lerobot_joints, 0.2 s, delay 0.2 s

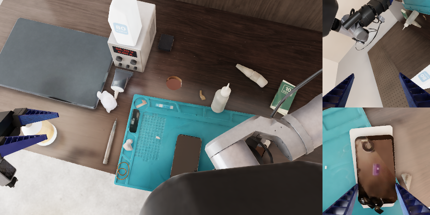R joints -81 -49 92 -138 -63 95 63, 209 -186 27, 16 -33 -93, -66 -74 15, 66. L joints -10 66 -8 -79 159 93 -33, 302 230 244, 0 -100 1, 72 -1 -70, 82. Camera 131 32 777, 33 -4 -94, -11 -99 0
{"right_j1.pos": -81.3, "right_j2.pos": -49.4, "right_j3.pos": 92.3, "right_j4.pos": -138.4, "right_j5.pos": -62.9, "right_j6.pos": 94.9, "right_j7.pos": 62.9, "right_grip.pos": 64, "left_j1.pos": -10.5, "left_j2.pos": 65.7, "left_j3.pos": -7.8, "left_j4.pos": -78.6, "left_j5.pos": 158.8, "left_j6.pos": 92.9, "left_j7.pos": -32.6, "left_grip.pos": 79}

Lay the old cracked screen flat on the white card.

{"right_j1.pos": -85.6, "right_j2.pos": -50.5, "right_j3.pos": 92.2, "right_j4.pos": -140.5, "right_j5.pos": -66.8, "right_j6.pos": 94.4, "right_j7.pos": 64.5, "right_grip.pos": 78, "left_j1.pos": -10.5, "left_j2.pos": 65.7, "left_j3.pos": -7.8, "left_j4.pos": -78.6, "left_j5.pos": 158.8, "left_j6.pos": 92.9, "left_j7.pos": -32.6, "left_grip.pos": 79}
